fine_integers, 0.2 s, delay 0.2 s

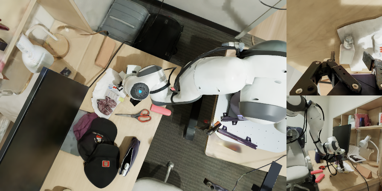R 682 19 40, 32 -24 -92, 60 80 -1, 62. Camera 543 169 1006, 2 -8 -100, -97 -24 0
68191,1912,4043,8631,26074,-1901,6197

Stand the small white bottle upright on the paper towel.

68866,1364,2368,8653,26052,-1849,6234
